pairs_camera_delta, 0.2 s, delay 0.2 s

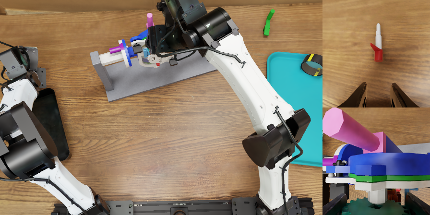R -10 -176 733, -48 -7 88, 87 -16 46, 59. L -453 -111 932, -39 -21 90, 92 -4 39, 25. Camera 908, -2 -33 -94

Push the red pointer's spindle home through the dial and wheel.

R: position x=+0 y=+0 z=+6 rotation rx=-1.7 ry=-3.4 rz=+1.0 grip=-12 | L: position x=+0 y=+0 z=+0 grip=-1
